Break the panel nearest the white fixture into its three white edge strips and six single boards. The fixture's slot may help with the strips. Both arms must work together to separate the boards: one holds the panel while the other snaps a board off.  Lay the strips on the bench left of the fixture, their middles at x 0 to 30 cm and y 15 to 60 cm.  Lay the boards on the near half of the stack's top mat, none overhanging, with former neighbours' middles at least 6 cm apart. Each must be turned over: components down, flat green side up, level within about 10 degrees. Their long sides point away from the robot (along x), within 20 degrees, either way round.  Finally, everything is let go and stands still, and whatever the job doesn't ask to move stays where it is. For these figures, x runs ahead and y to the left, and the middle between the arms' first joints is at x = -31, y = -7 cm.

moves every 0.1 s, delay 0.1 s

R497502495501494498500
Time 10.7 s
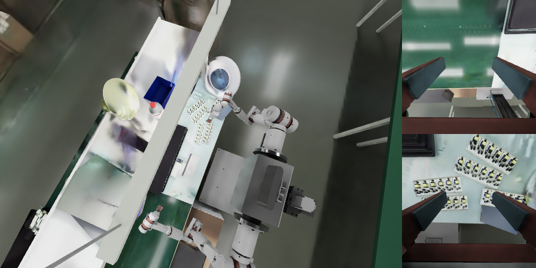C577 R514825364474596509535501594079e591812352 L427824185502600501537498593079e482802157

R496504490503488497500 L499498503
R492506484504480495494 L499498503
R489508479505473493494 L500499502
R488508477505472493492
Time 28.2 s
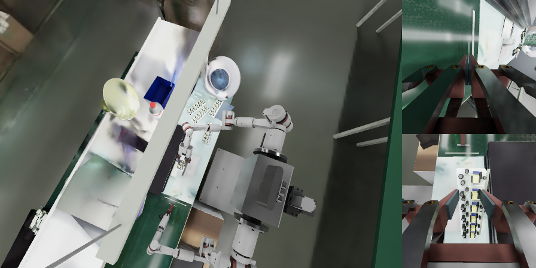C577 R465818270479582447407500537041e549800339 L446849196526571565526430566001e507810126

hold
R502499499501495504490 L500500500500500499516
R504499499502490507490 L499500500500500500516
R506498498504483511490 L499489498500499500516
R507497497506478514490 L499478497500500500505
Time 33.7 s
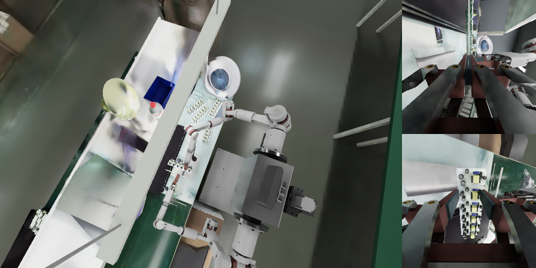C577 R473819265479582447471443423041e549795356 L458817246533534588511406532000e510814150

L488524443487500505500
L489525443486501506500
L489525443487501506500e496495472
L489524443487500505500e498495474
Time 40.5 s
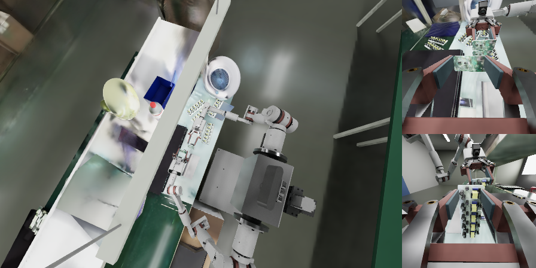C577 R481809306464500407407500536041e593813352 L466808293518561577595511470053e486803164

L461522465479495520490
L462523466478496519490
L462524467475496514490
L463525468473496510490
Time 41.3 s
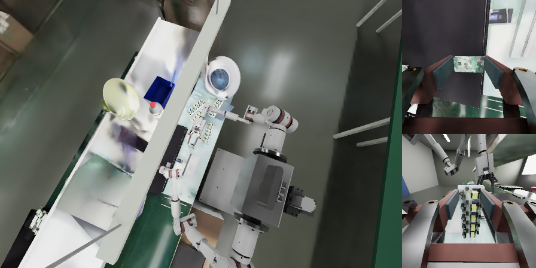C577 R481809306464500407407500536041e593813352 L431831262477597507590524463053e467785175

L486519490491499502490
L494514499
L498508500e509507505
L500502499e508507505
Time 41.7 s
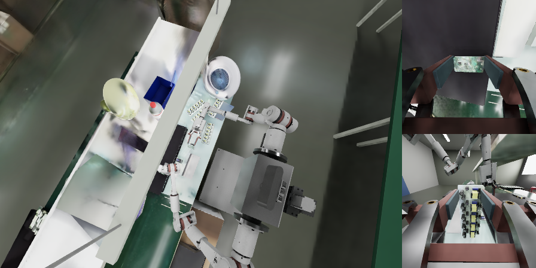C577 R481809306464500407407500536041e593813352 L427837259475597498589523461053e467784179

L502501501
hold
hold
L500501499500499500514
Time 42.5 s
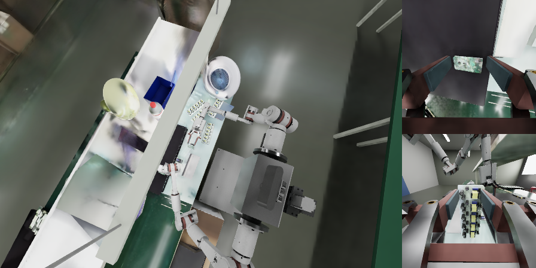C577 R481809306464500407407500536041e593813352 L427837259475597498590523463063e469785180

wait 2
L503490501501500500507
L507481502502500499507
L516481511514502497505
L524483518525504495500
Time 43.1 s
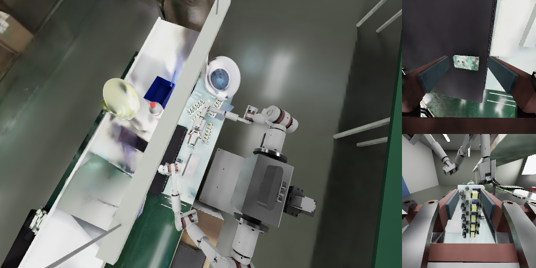C577 R481809306464500407407500536041e593813352 L431831262477597509590525463069e471788176

L528486516527504493500e526535465
L528486517528504493500e532536465
L529486518529504492500
L530486516528504492500
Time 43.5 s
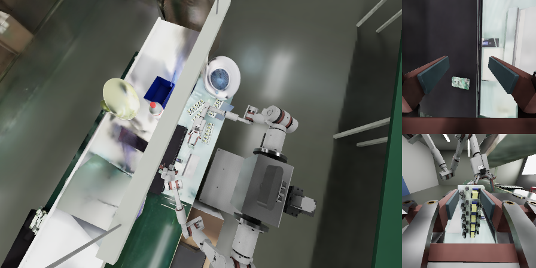C577 R481809306464500407407500536041e593813352 L443824271489585551590530469069e482801163

L530487517527504488500
L530488519526504485500
L529488520525504484500
L530488521524505482500
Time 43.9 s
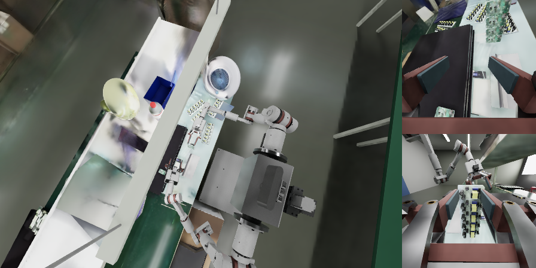C577 R481809306464500407407500536041e593813352 L458817281510557582593523473069e496810153

L529488520522505481500
L529488521522506481500
L530488523522508481500
L529487524522508481500
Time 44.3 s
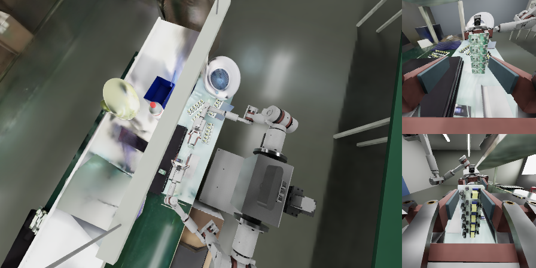C577 R481809306464500407407500536041e593813352 L471811291531519593594506467069e506813155

L523491528514505488500
L516498531505502495500
L512498525
L508499519
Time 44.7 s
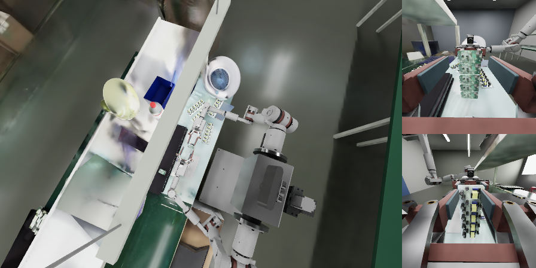C577 R481809306464500407407500536041e593813352 L479809302536503593593499464069e510814164

L504499510
L501500502e495499496
Le495500494
hold
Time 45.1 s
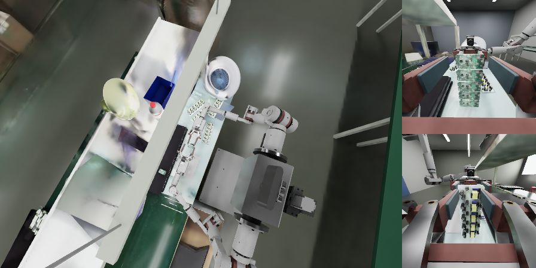C577 R481809306464500407407500536041e593813352 L480809305536503593593499464069e510814166

hold
hold
L502500504500500500495
L504500507500499500495
L503500504
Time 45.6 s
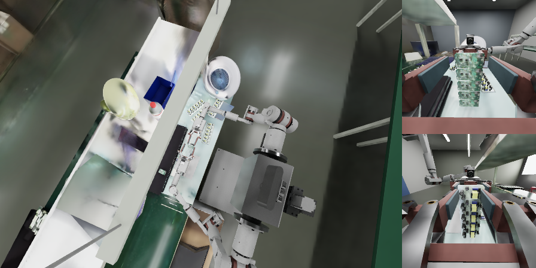C577 R481809306464500407407500536041e593813352 L480809306536503593593500464065e510813166

Le496499497
L500500500500500500460e495499497
L500501500500501500460
L499500500500500500460
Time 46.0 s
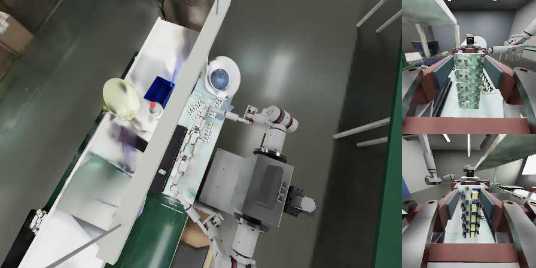C577 R481809306464500407407500536041e593813352 L481809307536503593593500464053e510814165

L499499500500500500460
L501500500500500500460
hold
hold
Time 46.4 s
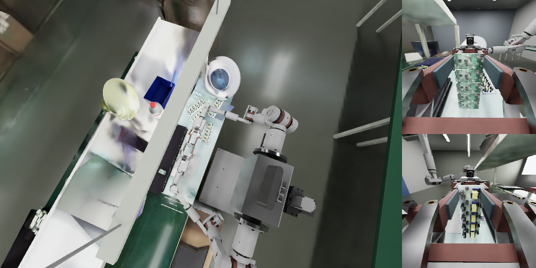C577 R481809306464499407407500536041e593813352 L481809307536503593593500464053e509813166

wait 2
R500500499500500500514
R500500500500500500509
R500500500500500500507
hold
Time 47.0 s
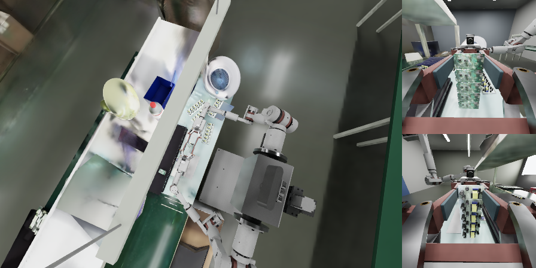C577 R481809306464499407407500536049e593813352 L481809307536503593593500464053e509813165

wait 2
L499492500
L499484499
L500483499
L500484499
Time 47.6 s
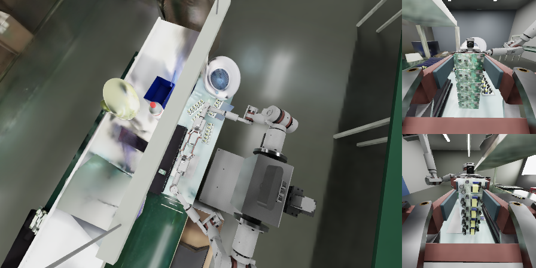C577 R481809306464499407407500536049e593813352 L481804306535503593594499465053e508813165

L500491500e491498495
L500498500e493499496
R500500500500500500460
R500500500500500500460
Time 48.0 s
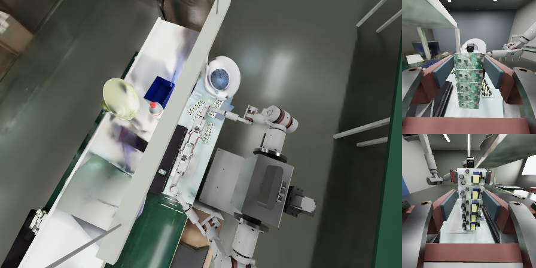C577 R481809306464499407407500536041e593813352 L480802306535503593593500465053e507813164

R500500500500500500460
R500500500500500500460
R500500500500500500460
L500500501494500502490
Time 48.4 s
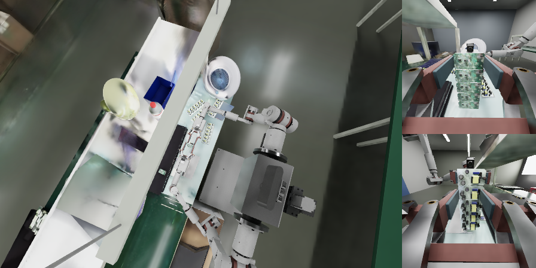C577 R481809306464499407407500536041e593813352 L480802306535503593593500465053e505812164

L500500502489500504490
L501498501487501506490
L501499500485501507490
L486501486481499510490
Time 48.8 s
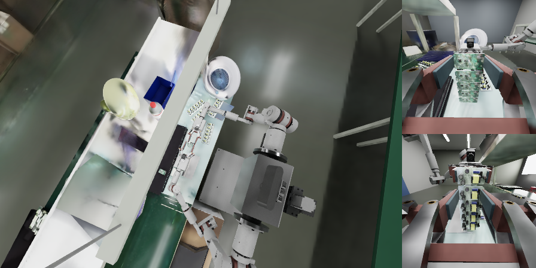C577 R481810306464500407407501536041e593813352 L481801307535524591593499464053e496809163

L473503471478498513490
L464514472478495519490
L462523477478494522490
L463525478478495522490
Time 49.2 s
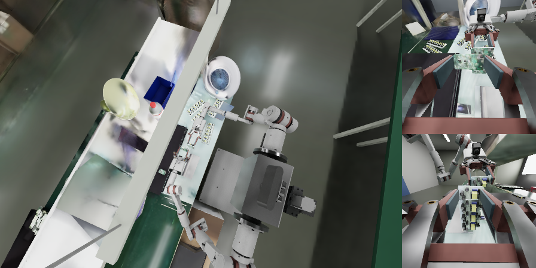C577 R482810306464500407407501536041e593813352 L466809295517562577595511470053e482801162

L462525478478495522490
L463526479475495519490
L464527481473496515490
L464526484472496511490
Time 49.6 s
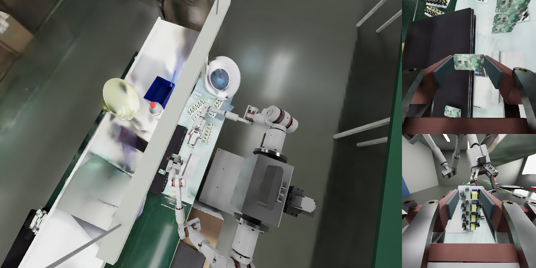C577 R482810306464500407407501536041e593813352 L451820285494585552592525470053e472792168

L463528484470495509490e494474550
L468526488475496507490e504480548
L475526492479497505490
L484521496489499503490
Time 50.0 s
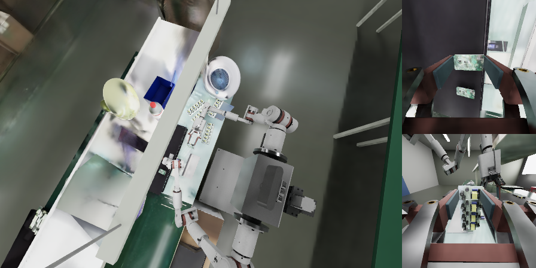C577 R481810306464500407407501536041e593813352 L435834277479598508591522465053e469782186

L495513502
L499508500e508507503
L500502499e507505504
hold
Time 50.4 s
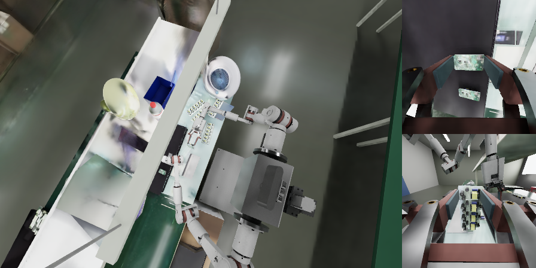C577 R481810306464500407407501536041e593813352 L434837278478597507590523464053e470781190

hold
hold
L500501500499499500514
L500500500499499500512
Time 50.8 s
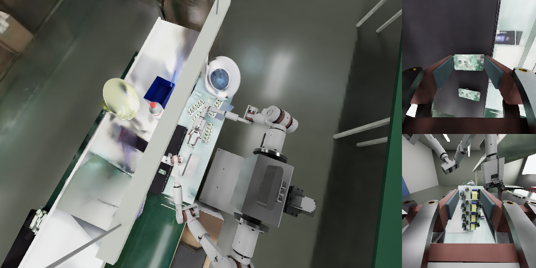C577 R481810306464500407407501536041e593813352 L434837278479597507591522464053e470781190

L500500500500500500510
hold
hold
hold
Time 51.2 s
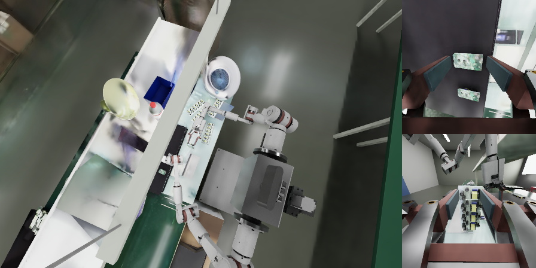C577 R481810306464500407407501536041e593813352 L434837278479597506591522465063e470782189

hold
L504490500502500499507
L507479500504501499507
L515479504516503497505
L524482507527504494500
L527485505530504493500e526545447
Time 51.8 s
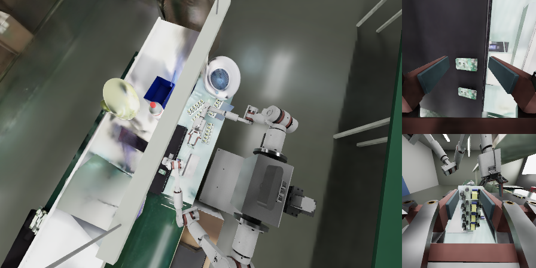C577 R481810306464500407407501536041e593813352 L441828280484594530590526466069e473789179

L527485505530504492500e534544448
L530486505530504490500
L528486505529504489500
L529487506528504485500
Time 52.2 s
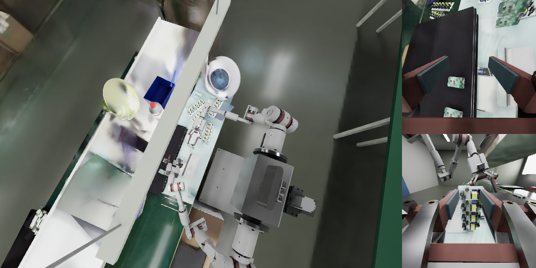C577 R481810306464500407407501536041e593813352 L454820285500571571592528472069e487804160

L529487508526504482500
L528487509525505481500
L528487510525507480500
L527487510524508480500
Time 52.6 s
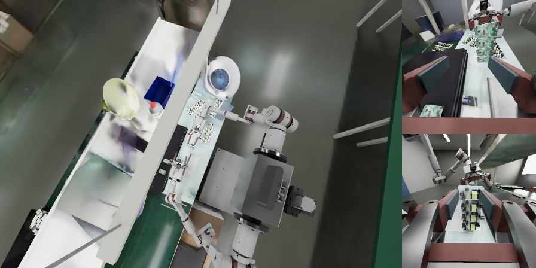C577 R481810306464500407407501536041e593813352 L467813290524533591595512471069e499811151

L527486511523508480500
L523491521515505486500
L517496529507502492500
L514496526504502497500
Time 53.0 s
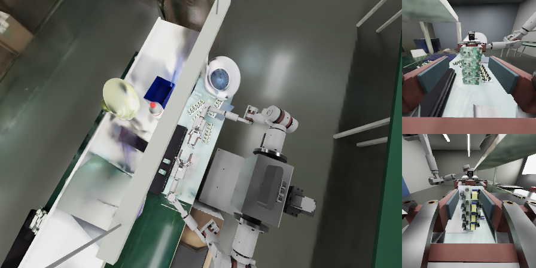C577 R481810306464500407407501536041e593813352 L477809298535504594594500465069e506814156

L509499521
L504500511
L501499503
hold
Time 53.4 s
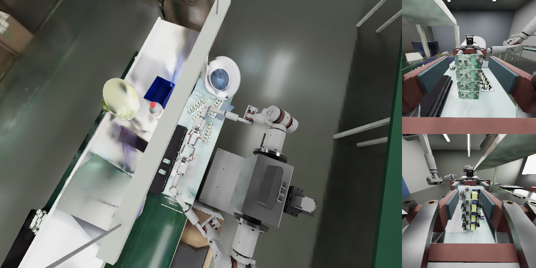C577 R481810306464500407407501536041e593813352 L480809303536503593593500464069e507813162

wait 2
L501501505500500499495
L502502511500500499495
L502501507
hold
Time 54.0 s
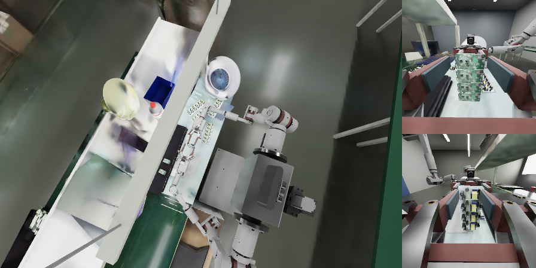C577 R481810306464500407407501536041e593813352 L480809306536502593593499464065e507813163

L500500500500500501460
L499500500500500501460
L499500500500499500460
L500500500500500500460
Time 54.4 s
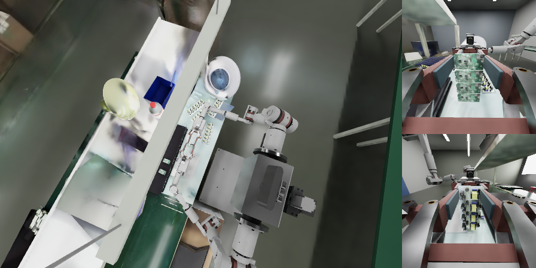C577 R481809306463500407407500537041e593813352 L481809306536503593593500464052e507813163

L500500500500500500460
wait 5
R500500500500500500514
R500500500500500500509
R500500500500500500507
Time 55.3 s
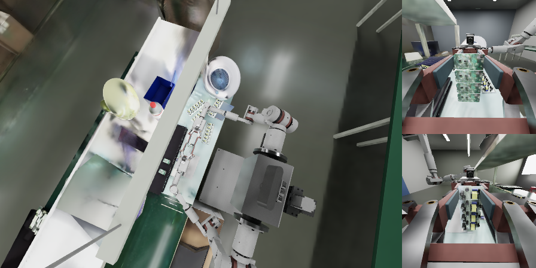C577 R481809306463500407407500537048e593813352 L480810306536503593593500464053e507813163

hold
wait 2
L501492501
L501483501
L500481501
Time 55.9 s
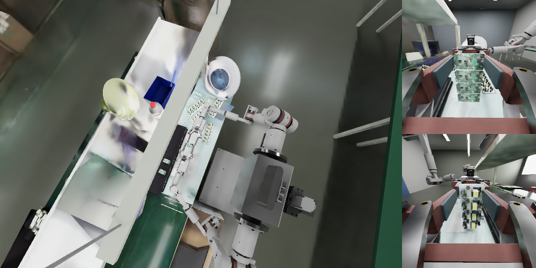C577 R481809306463500407407500537049e593813352 L480806306535503594594499465053e507813163

L500482501
L500489501
L501497500e495499497
R500500500500500500460 Le496499497
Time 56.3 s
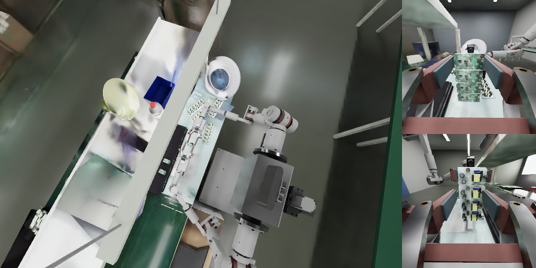C577 R481809306463500407407500537049e593813352 L480801307535503594594499465053e506813163

R500500500500500500460
R500500500500500500460
R500500500500500500460
R500500500500500500460
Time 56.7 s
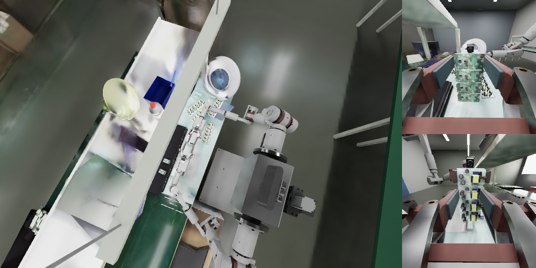C577 R481809306463500407407501537041e593813352 L480802306535503594594499465053e504812163

L500500501495500502490
L500500502489500504490
L501499501487501505490
L500499501486501506490
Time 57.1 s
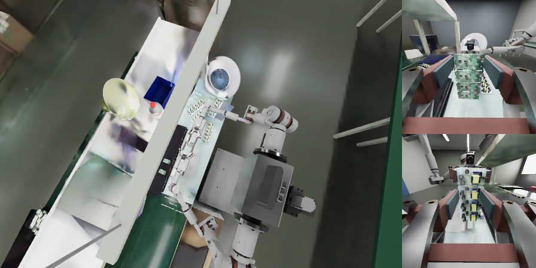C577 R481809306463500407407501537041e593813352 L481801307535517592594498465053e498810162

L489500489482499509490
L478501477479498512490
L470513481479496517490
L467523490479494521490
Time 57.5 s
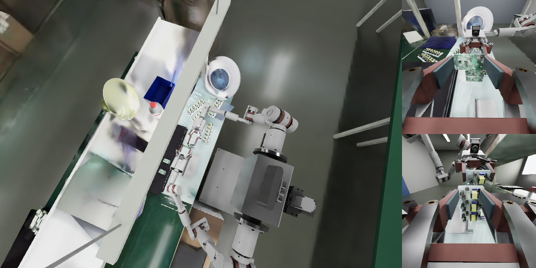C577 R481809306464500407407501536041e593813352 L471805300525550583595505469053e484803163

L468524493479495522490
L468524494479495521490
L468526497478496518490e486479535
L469528498475496515490e490476544
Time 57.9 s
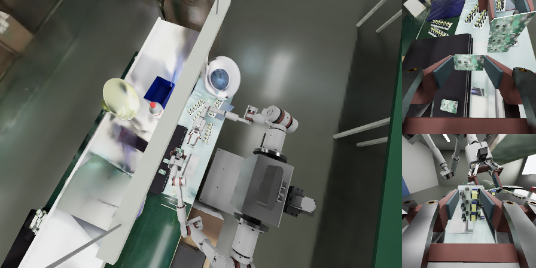C577 R481809306464500407407501536041e593813352 L458816297501577564593522472053e475794170

L471527500473496511490
L471528502472496508490
L473526503477496506490
L478524504481497505490e508473546
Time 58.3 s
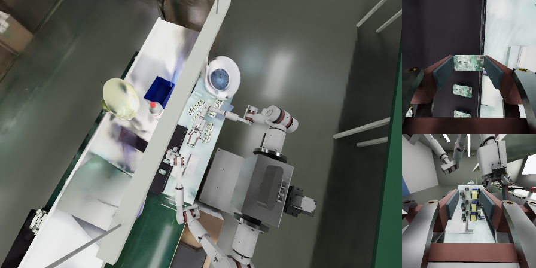C577 R481809306464500407407501536041e593813352 L444830296484596525592523467053e471781192

L488519504490498503490e511489528
L498513505
L499508501
L500502499
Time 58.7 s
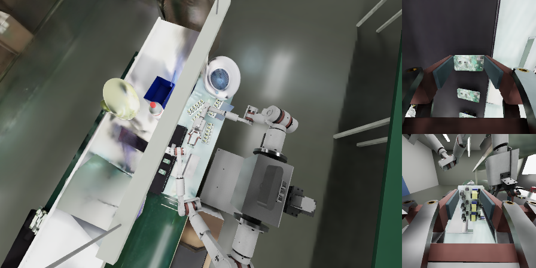C577 R481809306464500407407501536041e593813352 L441836297481597515591523466053e473776201

hold
hold
L500501500500500499514
L500501500500500499512
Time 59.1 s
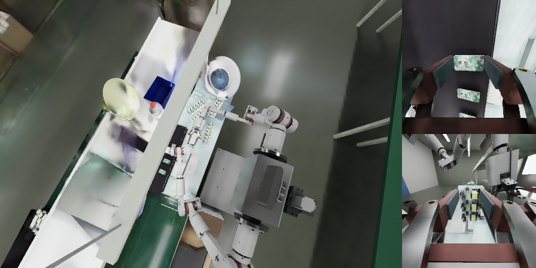C577 R481809306464500407407501536041e593813352 L441837297482597515591522466053e474776201

L500500500500500500510
hold
hold
hold
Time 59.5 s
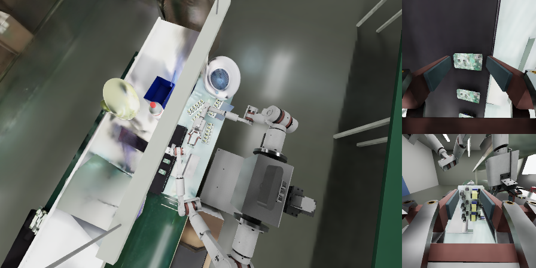C577 R481809306464500407407501536041e593813352 L441837297482597515592522467063e473777200

hold
L503490498501500500507
L506480497503501500507
L513479497515503497505
L519482496525504494500
L521486491528504493500
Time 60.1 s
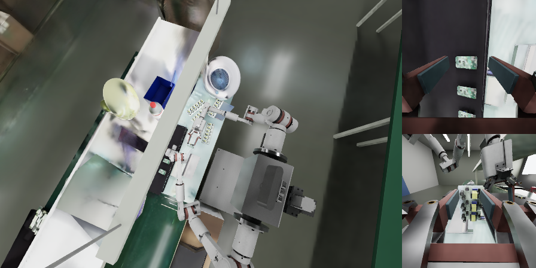C577 R481809306464500407407501536041e593813352 L446828297487592536591526468069e475785188

L522485491529504493500e527550437
L523487491528504491500e534544442
L524487493528504489500
L524487494526504486500
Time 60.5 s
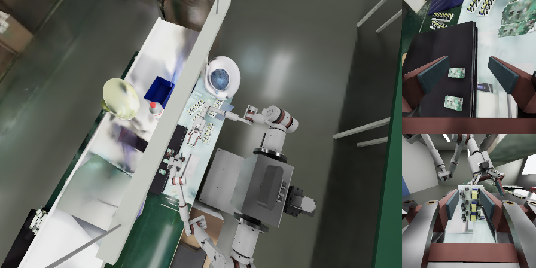C577 R481809306464500407407501536041e593813352 L457820295502567574592527473069e485802164

L524489494524504483500
L523487496524505482500
L522488496523506481500
L522488498522507480500
